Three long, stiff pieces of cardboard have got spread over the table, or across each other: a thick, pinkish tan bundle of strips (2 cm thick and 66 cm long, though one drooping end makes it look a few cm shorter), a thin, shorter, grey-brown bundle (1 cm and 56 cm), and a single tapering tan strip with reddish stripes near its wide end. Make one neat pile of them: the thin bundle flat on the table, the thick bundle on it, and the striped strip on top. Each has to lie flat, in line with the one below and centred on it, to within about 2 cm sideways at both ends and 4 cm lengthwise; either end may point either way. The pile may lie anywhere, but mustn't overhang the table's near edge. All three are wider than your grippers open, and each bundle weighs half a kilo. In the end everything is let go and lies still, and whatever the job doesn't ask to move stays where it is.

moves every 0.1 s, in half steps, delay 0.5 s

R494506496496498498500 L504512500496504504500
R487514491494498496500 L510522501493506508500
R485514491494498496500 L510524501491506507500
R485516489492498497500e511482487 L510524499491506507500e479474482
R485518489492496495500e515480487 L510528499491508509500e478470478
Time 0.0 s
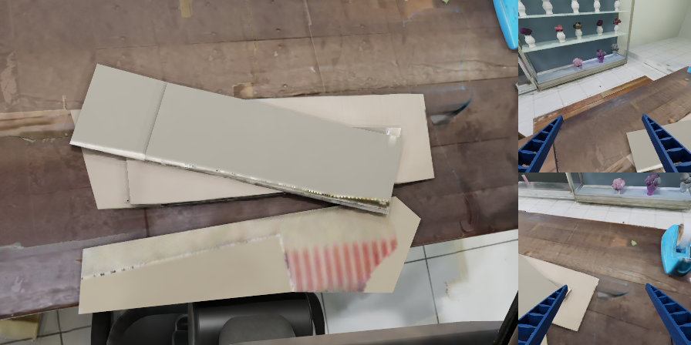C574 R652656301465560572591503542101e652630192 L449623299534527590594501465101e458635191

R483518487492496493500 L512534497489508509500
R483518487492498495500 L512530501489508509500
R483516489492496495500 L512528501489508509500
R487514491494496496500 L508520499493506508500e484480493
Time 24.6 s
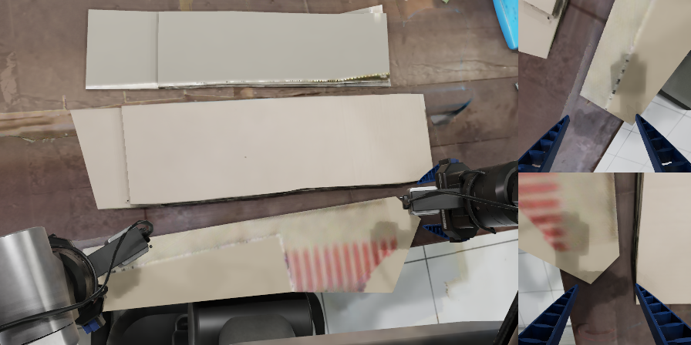C574 R624702267494600500492500600073e672594237 L480702240506600505555501417085e430590217

R503502490498498500500 L499502486
R501502490 L499502486
R501500488 L501500486
R501500490500496500500 L501500488500502500500
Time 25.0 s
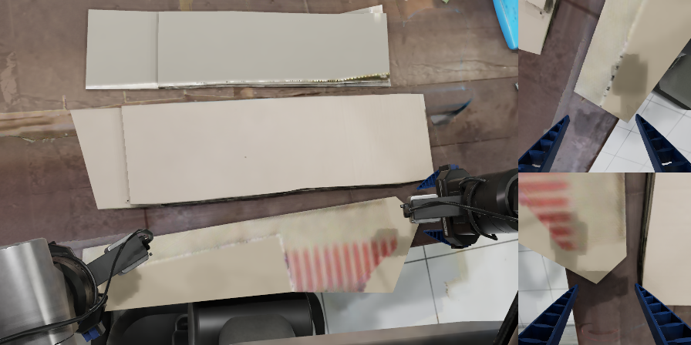C574 R625702265495600500489499599071e672593236 L480702237506600505555501417085e430589216

R503502490 L501502488
R503502490 L501502486
R503502490 L501502486
R501502490500498500500 L501500486
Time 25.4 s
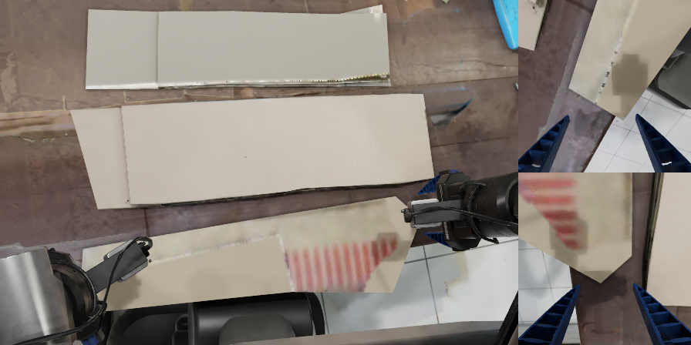C574 R625702263495600499488500599068e673593235 L480702235506600505555501417085e430589215

R501502490 L501500488
R501502492 L501502492
R502502496 L500502494
hold
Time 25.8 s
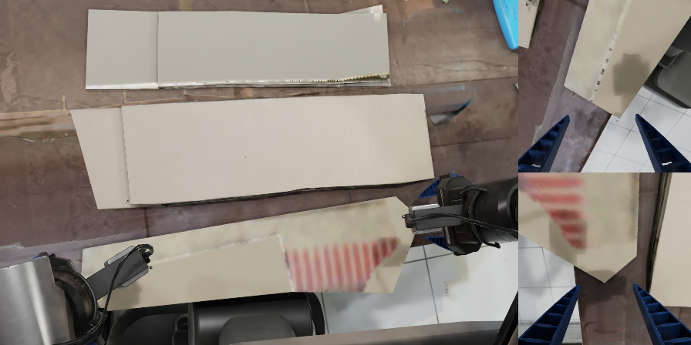C574 R625702262495600500486500599068e673592235 L480702233506600505555501416085e430589214

hold
hold
hold
hold
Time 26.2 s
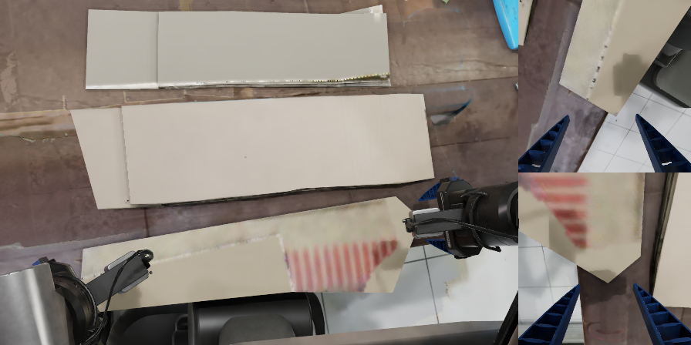C574 R625702261495600500485500599068e673592234 L480702232506600505555501416085e430588214

hold
hold
R498512500 L502512500500500500495
R496524500500498500500 L504524500500500500495
R492522497 L504522500
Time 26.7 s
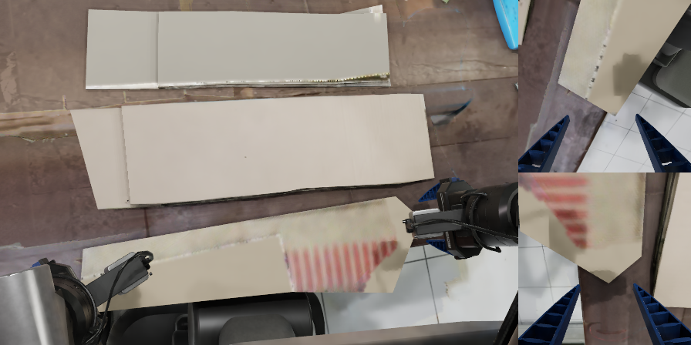C574 R625702260495600499485500599068e673592234 L480702231506600505554501416085e430589214

R494522498 L504522500
R494526500 L504526500
R494524498 L504522500
R482514497500500500495 L512512503500500500495
R474506494500500500495 L521506508500500500495
R476502494 L517502509500500500495
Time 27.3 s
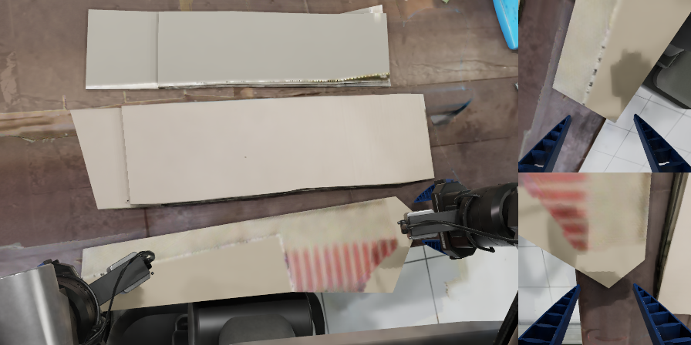C574 R625705260495600500484500599068e673595234 L480706231506600505555501416080e430592213

R478500496498500502495 L519500507500500498495
R476500496500500500495 L522500506500500500495
R478498498500500502495 L520500504500500498495
R476498498500498504495 L524498504500502496495
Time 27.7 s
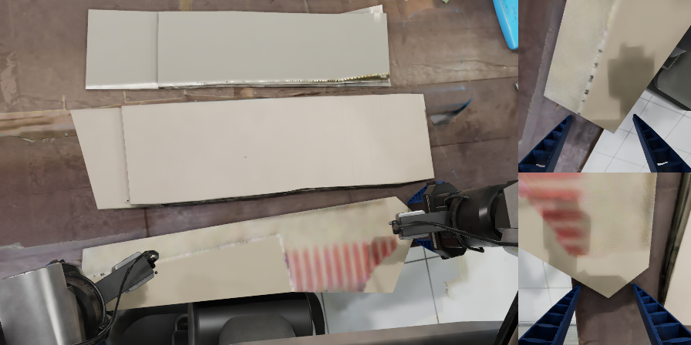C574 R623710260496600500485499599065e671599235 L482710232506600505555501416077e431597213

R472498498500498506495 L526496504500502494495
R472492498500500506508 L526492504500500494495
R474488498500500506500 L526488504503500492508
R474478500500498506500 L524476506503502492500
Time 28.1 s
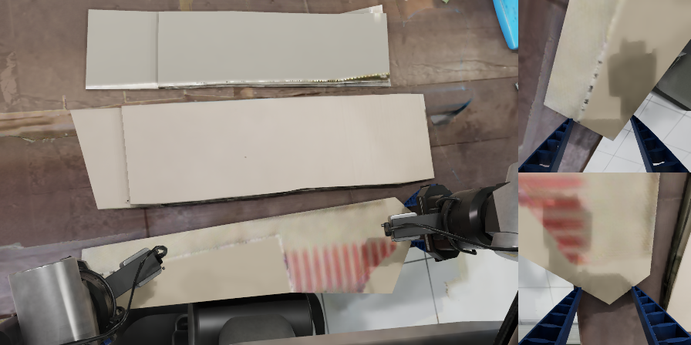C574 R622710260497600499485500599061e670601236 L483710233504600504555501416071e432601214

R472468500499498508500 L524468506503502492500
R474476502501500508500 L525476510502502494500
R474476500501500508500 L525476508502502494500
R474470500500500506500 L525470508503500492500
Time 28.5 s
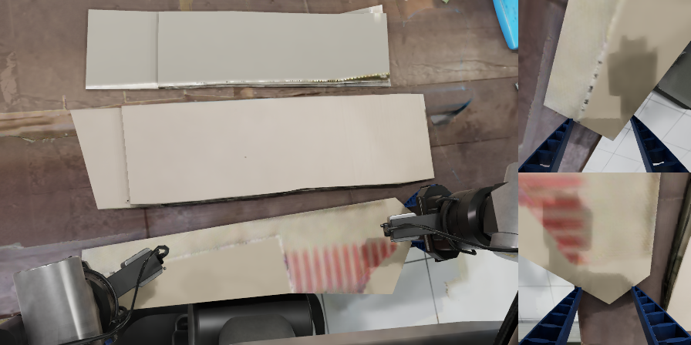C574 R622710259499600499485500599061e670601236 L483710232503600504555502416071e432601214

R472476500500498506500 L523476508503500492500
R472482502501498508500 L523482508503502492500
R474484500501500508500 L525482508503502492500
R474488500501500508500 L525488510503502492500
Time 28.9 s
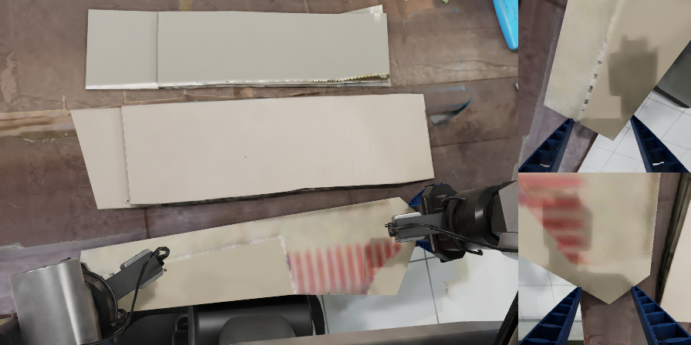C574 R622706259498600499485501599061e671599236 L483706232502600504555502416071e432598214

R472492500499498508500 L523492508503502492500
R472496500499498508500 L524494506500500494500
R474496500499498508500 L524494506500500494500e500510494
R474496500500500506500 L525494508503502492500e501508492
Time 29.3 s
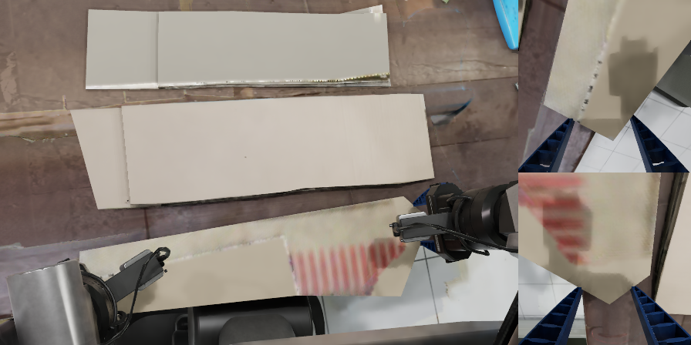C574 R622702259499600499485501599061e672597236 L484703232503600504555502416071e431596215

R474496500502500506500e498512496 L526496506503502492500
R474496500501498508500 L526496506503502492500
R472498498499498508500 L524496506503502492500
R472498498499500508500 L524496506503502492500
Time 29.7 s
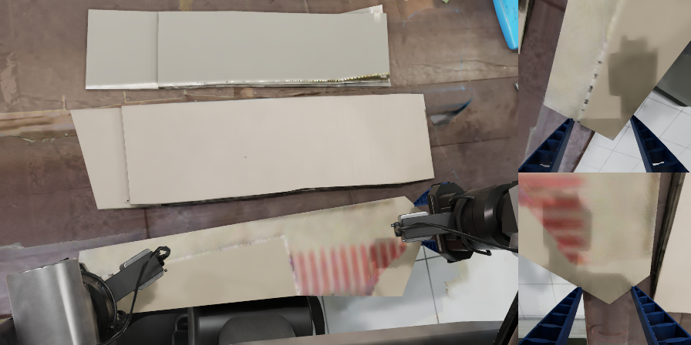C574 R622701259498600499485501599061e672596236 L483702232502600503555502416071e431595215

R472498498499500508500 L523496508503502492500
R472496498499500508500 L523496508503502492500
R472496498499500508500 L523496508503500492500
R472496498499500508500 L525496508503500492500
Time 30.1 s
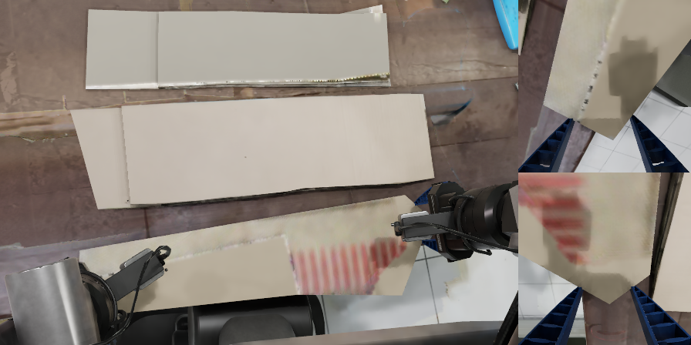C574 R622701260499600500485500599060e672596235 L484702232503600504555502416071e431595214

R473496508499500508500 L525494518503502492500
R475494518499500508500 L522492530503502492500
R473494518501500508500 L522492530502502494500
R472494520502500506500 L522494530502502494500
R474494524500500506500 L522494534502502494500
R474494528501500508500 L521494540505502492500
R474494528501500508500 L521494540505502492500
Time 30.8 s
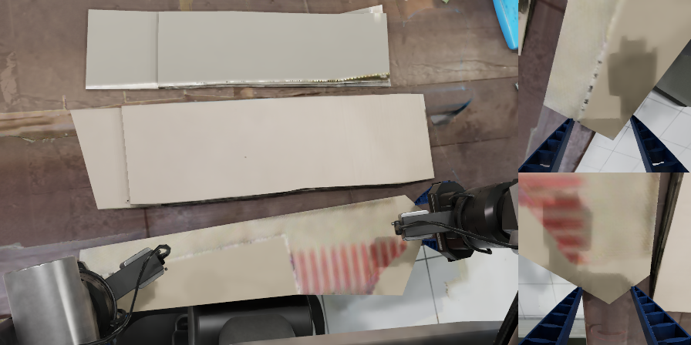C574 R622701260499600499485501599060e672596236 L484701233503600503555501416071e431595214

R474496528499500508500 L519494538502502494500
R474494526502500506500 L521494538502502494500
R474494524502500506500 L521494538502502494500
R474496526499500508500 L521496536502502494500
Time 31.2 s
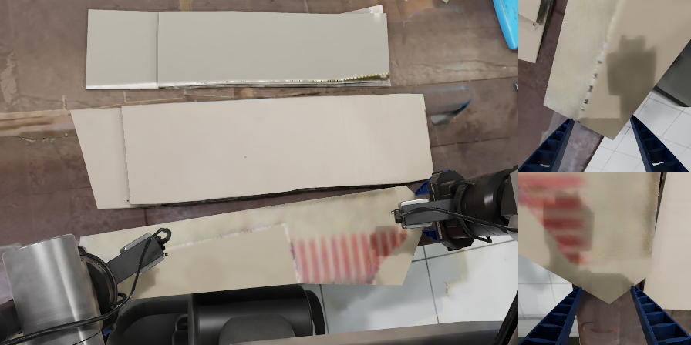C574 R622701264499600499485501599060e671597237 L484701237503600503555501416071e431596217

R474496528500500506500 L521496538502502494500
R474496528502500506500 L519494540502502494500
R474496528501500508500 L519494538503502492500
R474496528501500508500 L521496538502502494500
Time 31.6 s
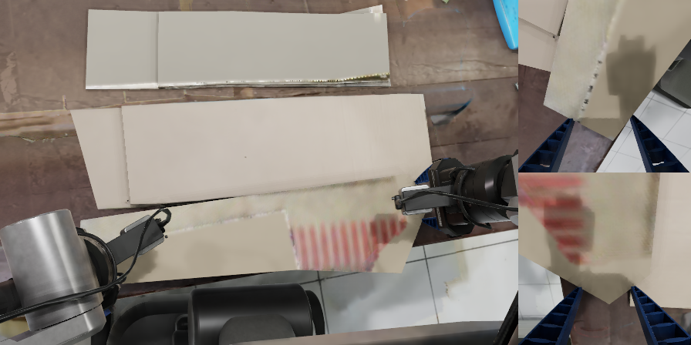C574 R622700269498600499486501599060e670597239 L483701243503600503554501416071e432596219

R476496530502500506500 L521496540504502494500e505518508
R474494528502500506500 L519494538504502494500e506516506
R474494526500500506500 L520496534502502494500
R474496526500500506500 L519496536500502494500
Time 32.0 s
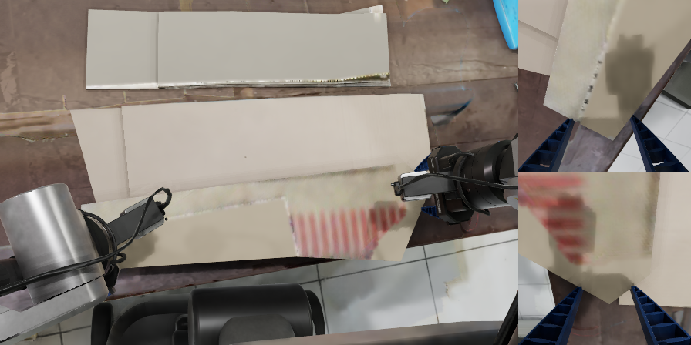C574 R622700274498600499487501599060e669598242 L483700250503600503553501415071e432598222

R474496528502500506500 L519496538502502494500
R474496528502500506500 L521496538502502494500
R474496528500500506500e489518509 L521496536502502494500
R474496530501500508500e489516509 L521494538502502494500
